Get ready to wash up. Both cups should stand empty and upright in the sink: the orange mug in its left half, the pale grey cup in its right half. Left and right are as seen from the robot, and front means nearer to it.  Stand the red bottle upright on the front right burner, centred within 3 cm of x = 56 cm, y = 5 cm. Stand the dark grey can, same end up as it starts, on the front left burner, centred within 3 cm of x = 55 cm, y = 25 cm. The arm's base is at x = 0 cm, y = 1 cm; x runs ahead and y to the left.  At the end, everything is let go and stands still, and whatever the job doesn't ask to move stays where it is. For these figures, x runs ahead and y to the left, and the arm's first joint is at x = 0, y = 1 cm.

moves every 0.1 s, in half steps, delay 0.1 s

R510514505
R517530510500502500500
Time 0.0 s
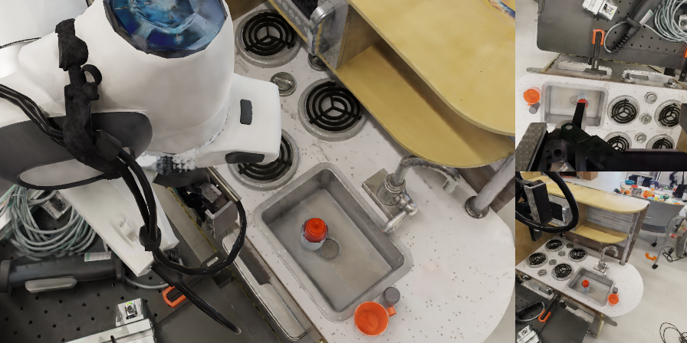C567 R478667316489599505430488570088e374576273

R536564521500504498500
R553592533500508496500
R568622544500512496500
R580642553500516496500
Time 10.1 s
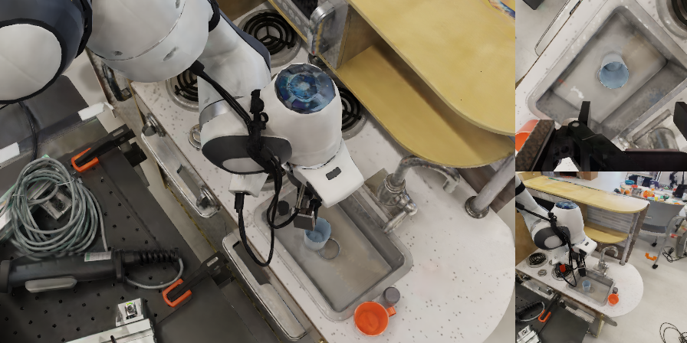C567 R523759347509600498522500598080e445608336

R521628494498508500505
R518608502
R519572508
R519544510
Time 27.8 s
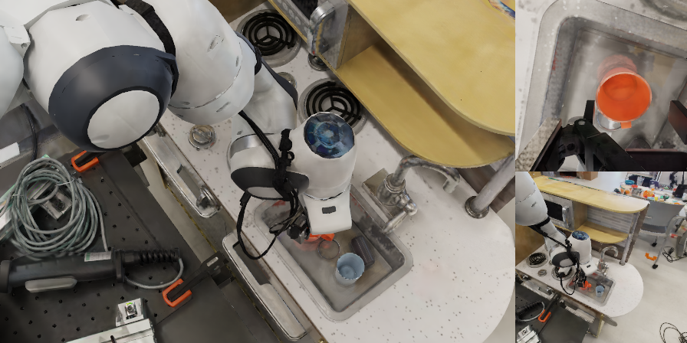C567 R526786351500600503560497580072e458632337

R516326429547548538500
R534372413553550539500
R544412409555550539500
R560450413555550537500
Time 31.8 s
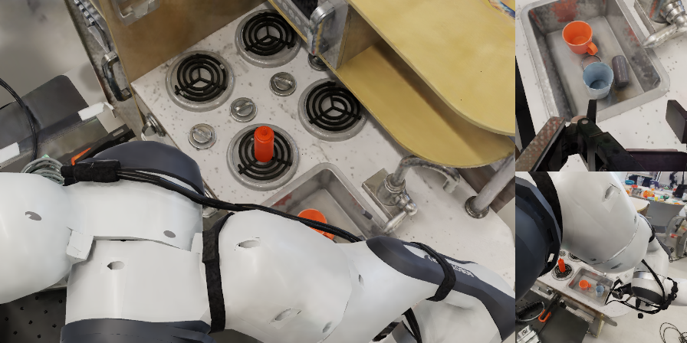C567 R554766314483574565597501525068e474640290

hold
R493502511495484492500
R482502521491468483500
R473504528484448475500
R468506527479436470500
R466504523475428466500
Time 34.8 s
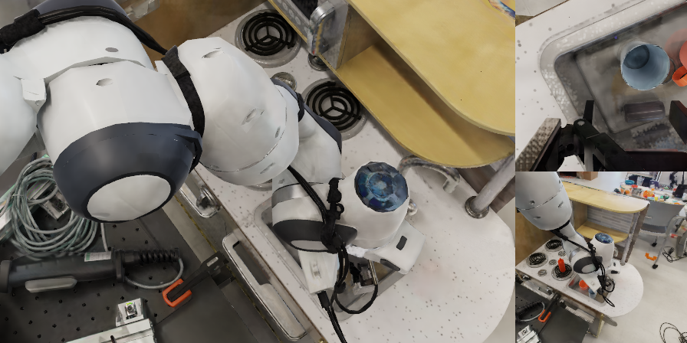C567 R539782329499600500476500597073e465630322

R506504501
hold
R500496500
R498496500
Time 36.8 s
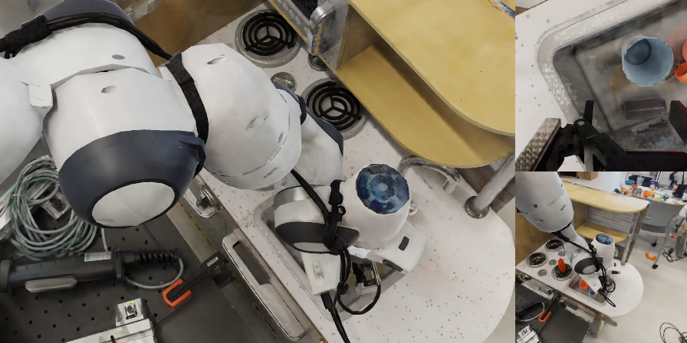C567 R541783329500600500475500597073e466631322

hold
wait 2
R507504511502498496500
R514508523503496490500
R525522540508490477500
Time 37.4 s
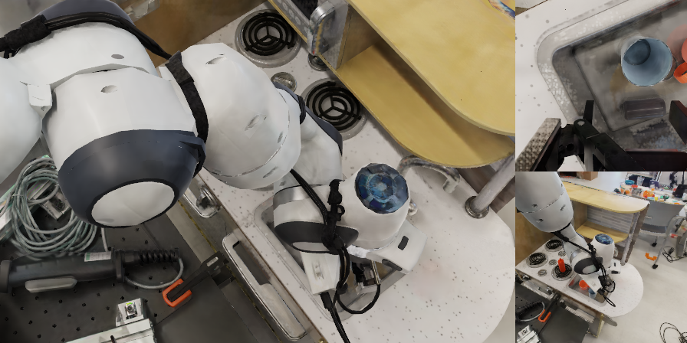C567 R541783329501600500475500597073e466631322

R532538553511486465500
R528556543511488469500
R526572526508490475500
R523566508505496484500
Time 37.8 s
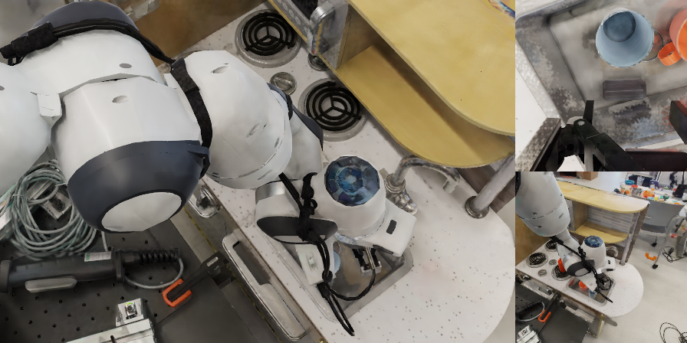C567 R544786338516599506468500595073e467634321

R526556500503498490500
R528540500
R528528502
R524520504
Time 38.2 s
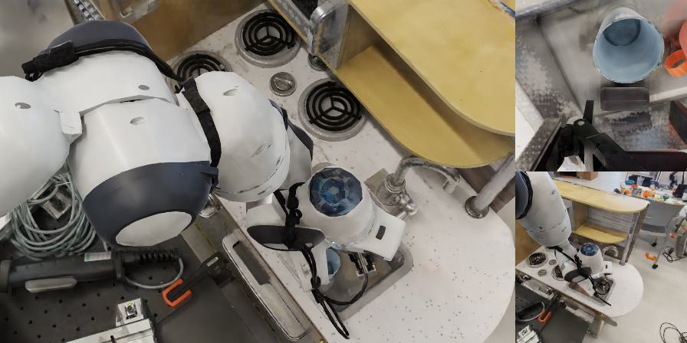C567 R544791338520598507466500594073e469639320

R520518502
R518520500
R516520499
R514520499
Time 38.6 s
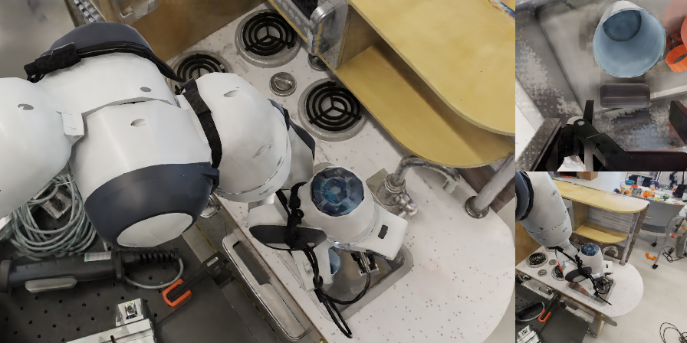C567 R546792338521598507466500594073e469641320

R510516499
R506508501
R504502502
R502496502
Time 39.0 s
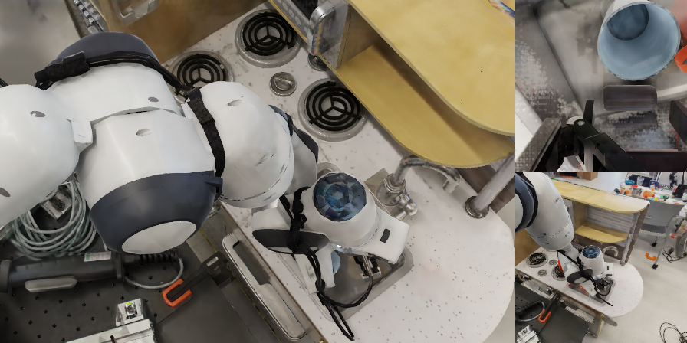C567 R547794338521597507466500594073e470643320

R500496502
R498496500
R496496500
R496496500
R496496500
R496496500
R496496500
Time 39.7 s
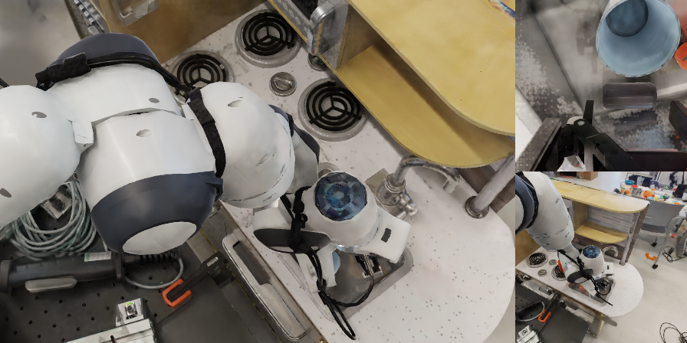C567 R548794338521597508466500594073e470644320

R496496500
R496496500
R496496500
R496496500
R496496500
R496496500
R496498500
R496498500
R496498498
hold
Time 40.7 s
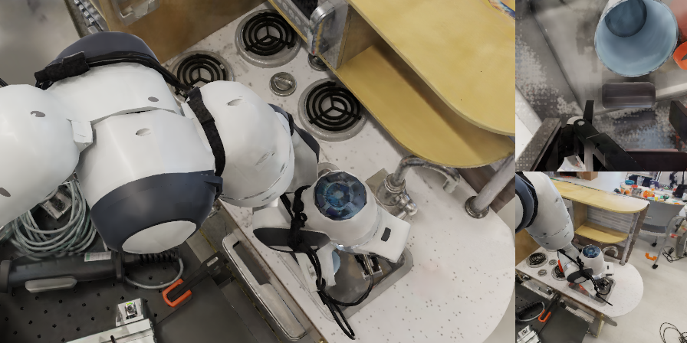C567 R547794339521597508466500594073e470643320

hold
hold
hold
hold
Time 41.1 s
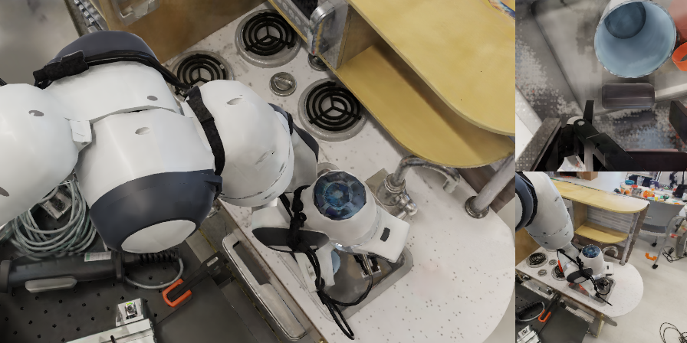C567 R547794339521597508466500594073e470643320

R504514500
R506528501
R510540501
R514552503
R518550504
R522544506
R522534506500500498495
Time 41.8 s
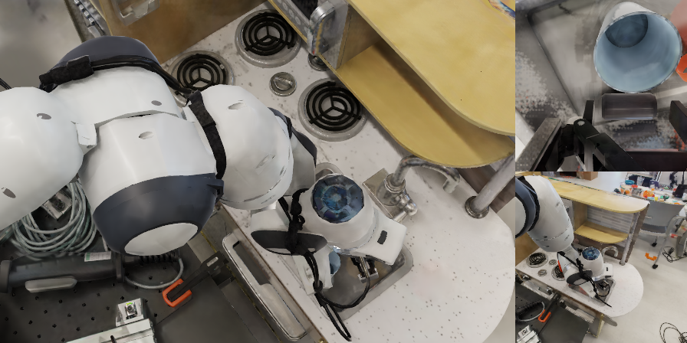C567 R546797338520598507466500594073e470646320

R522528506500500498495
R520522504500500498494
R518522504
R518522504
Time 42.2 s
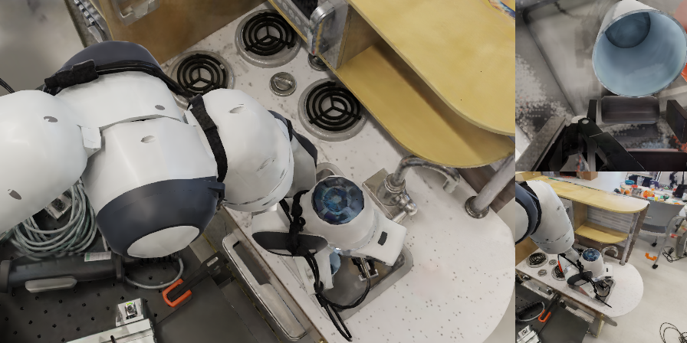C567 R547799339521598508466500594067e470648320

R516522503
R516522503500500500460
R516522503500500500460
R516522503500500500460
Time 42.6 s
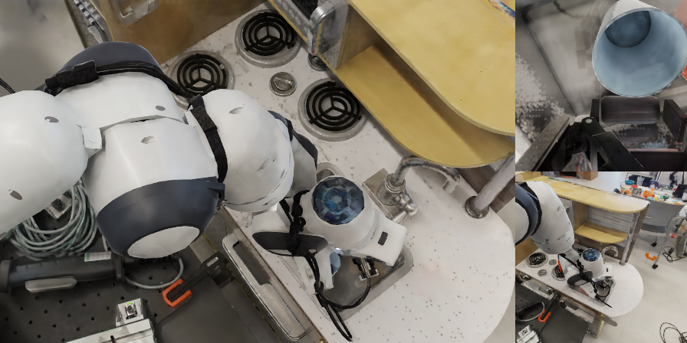C567 R547799339521598508466500594058e470648320

R516522503500500500460
R512522501500502500460
R508522501500502500460
R504522498
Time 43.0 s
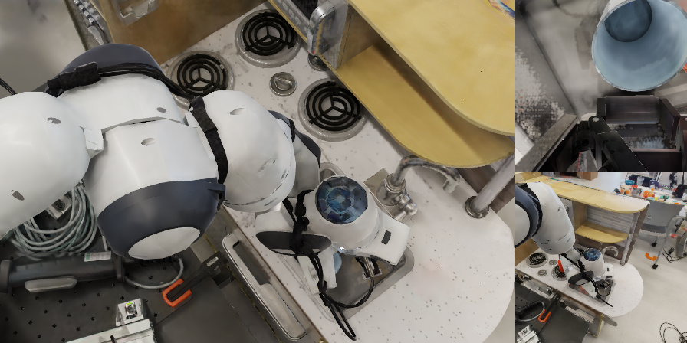C567 R549799339521597508466500594054e470649320

R500500500500500500490
hold
R498498500
hold
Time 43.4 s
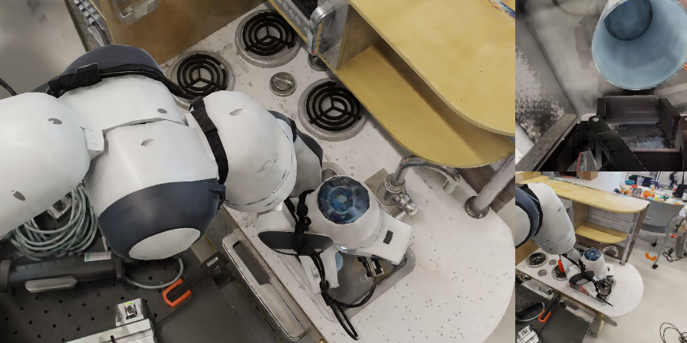C567 R549799339522597508466500594054e470649320

R492486497
R484474495
R477450492
R467424489
R463386487500502500490
R463354489500506500490
R476348474500516502490
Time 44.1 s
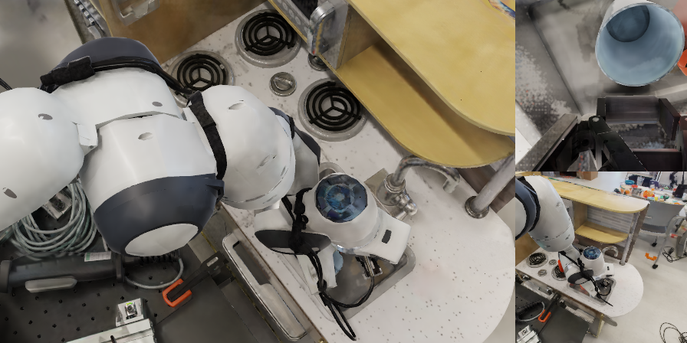C567 R548796338522597508466500594054e470646320

R486354459500528504490
R510386429499546508490
R532416406499560508490
R555448394501568508490
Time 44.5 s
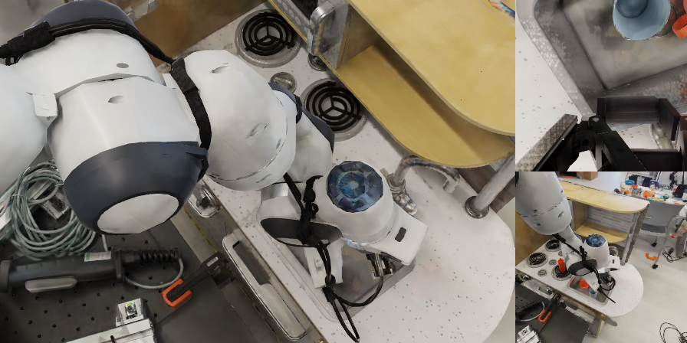C567 R552778332522598504480500598054e467632321

R571470394501572508490
R576496410501564506490
R575516424502554504490
R556536453500538500490
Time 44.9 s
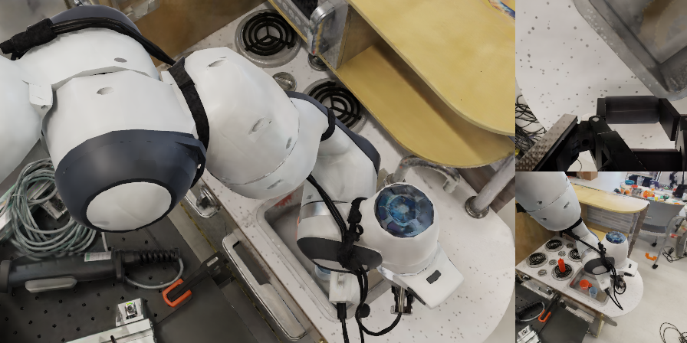C567 R561774315517598497513500599054e467633321

R538546473500526500490
R523544490502516498490
R514534495502510498490
R512520497504508498490
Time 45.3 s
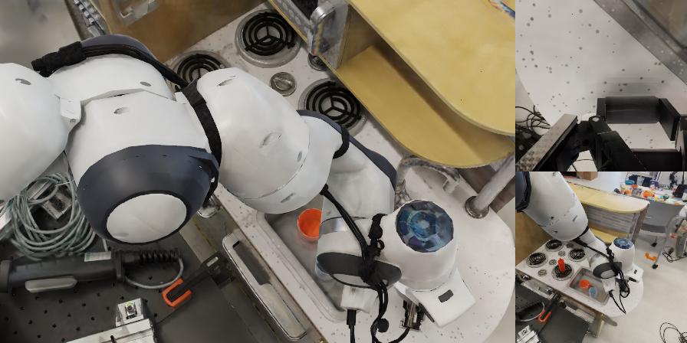C567 R566781311516599494523502597054e469642320

R512510495504508498490
R506508495504508500490
R503508494504508500490
R499508494504508500490
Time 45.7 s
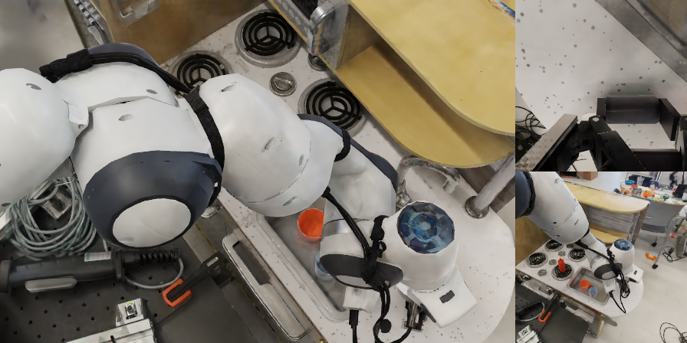C567 R567782311517598495524501597054e470644320

R499508494502508500490
R497506494502506500490
R497508494502506500490
R497508494502506500490
R497506494502506500490
R497504494502506500525
R497502494502506500525
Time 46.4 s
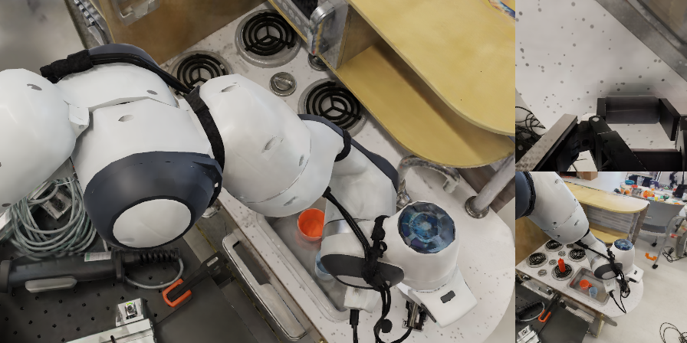C567 R568782311517598495524501597054e470645320

R497500494502506500525
R499496494502506500518
R498474496504506500509
R498454498504506498500
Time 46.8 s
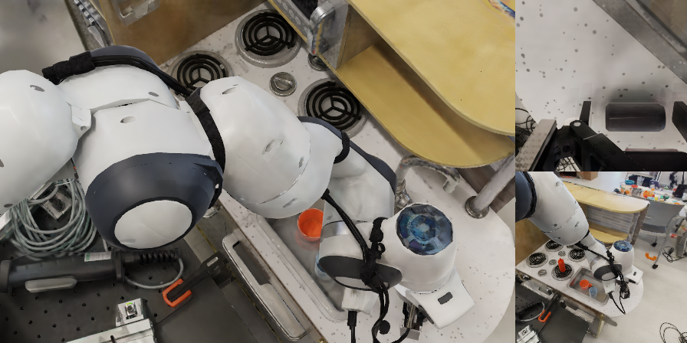C567 R567784311516599494524502597078e470645320

R494442497507504509500
R490432497512502519500
R486434497523494538500
R488440495530484551500
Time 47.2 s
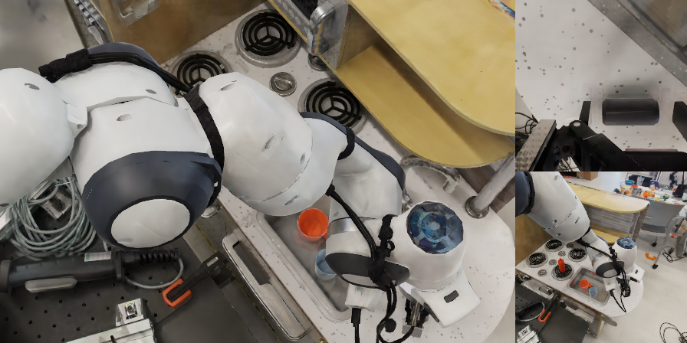C567 R566781312511599497524501597078e470644319

R495446492538476549500
R503454488541474542500
R509468489542470528500
R513480491541468518500
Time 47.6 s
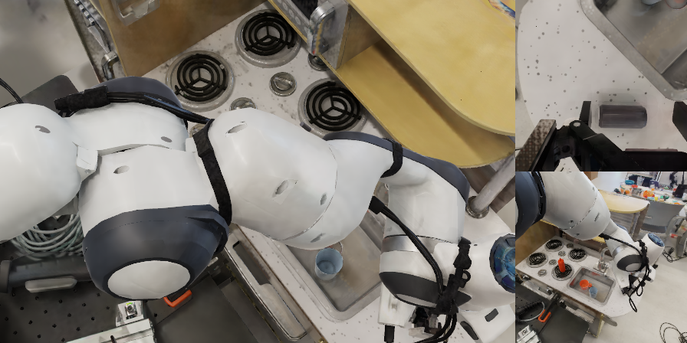C567 R563774313486598512516491598078e473643309

R512488497540466507500
R514488499540466499500
R516484497539466487500
R516478497540464481500
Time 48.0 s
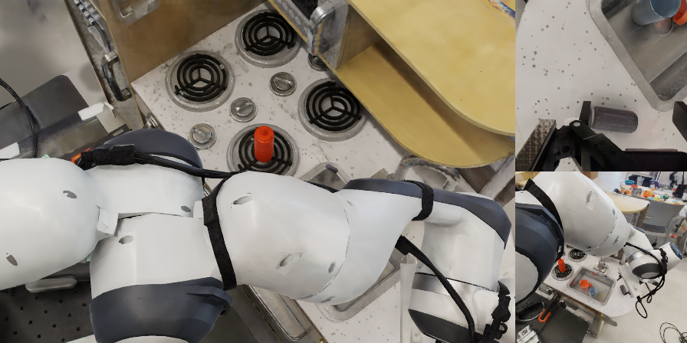C567 R563773312475592530498469595078e475651297

R514474497538464473494
R514470499539464467494
R516472497538464459493
R512474497536462453500
